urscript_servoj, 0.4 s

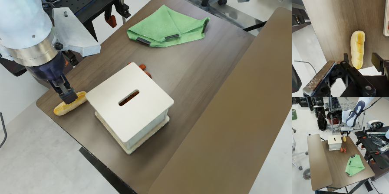R joints 0 37 -20 -124 26 158 61, 498 -216 64, -1 -2 -100, 98 -18 -1, 52. Camera 820 -266 535, -30 34 -89, 74 67 1
servoj([0.0032, 0.6391, -0.3542, -2.1709, 0.4459, 2.7570, 1.0578])
rq_move(105)

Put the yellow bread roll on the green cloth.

servoj([-0.0238, 0.6426, -0.3349, -2.1562, 0.4829, 2.7445, 1.0059])
